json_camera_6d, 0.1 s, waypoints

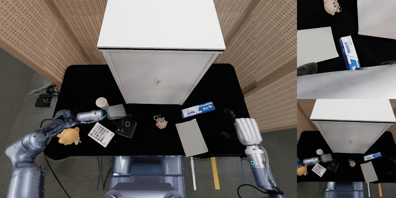R 369 115 613, -44 -6 90, 4 -100 -4, 96, tips -12 78 136, -17 158 142, -21 85 84, -35 80 71, -51 87 61. L -164 133 813, 10 58 81, 90 -40 18, 84, tips -17 86 131, -12 155 137, 6 84 83, 22 84 71, 39 90 64. Camera 891, 0 -38 -93
{"right": {"position": [0.369, 0.115, 0.613], "rotation": [-0.899, -0.020, -0.437, 0.043, -0.998, -0.043], "gripper": 0.096, "thumb": [-0.012, 0.078, 0.136], "index": [-0.017, 0.158, 0.142], "middle": [-0.021, 0.085, 0.084], "ring": [-0.035, 0.080, 0.071], "little": [-0.051, 0.087, 0.061]}, "left": {"position": [-0.164, 0.133, 0.813], "rotation": [-0.427, -0.705, 0.566, 0.898, -0.402, 0.176], "gripper": 0.084, "thumb": [-0.017, 0.086, 0.131], "index": [-0.012, 0.155, 0.137], "middle": [0.006, 0.084, 0.083], "ring": [0.022, 0.084, 0.071], "little": [0.039, 0.090, 0.064]}}

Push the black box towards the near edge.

{"right": {"position": [0.369, 0.115, 0.613], "rotation": [-0.899, -0.020, -0.437, 0.043, -0.998, -0.043], "gripper": 0.096, "thumb": [-0.012, 0.078, 0.136], "index": [-0.017, 0.158, 0.142], "middle": [-0.021, 0.085, 0.084], "ring": [-0.035, 0.080, 0.071], "little": [-0.051, 0.087, 0.061]}, "left": {"position": [-0.160, 0.142, 0.818], "rotation": [-0.429, -0.704, 0.565, 0.897, -0.406, 0.175], "gripper": 0.081, "thumb": [-0.017, 0.086, 0.131], "index": [-0.012, 0.155, 0.137], "middle": [0.006, 0.084, 0.083], "ring": [0.022, 0.084, 0.071], "little": [0.039, 0.090, 0.064]}}
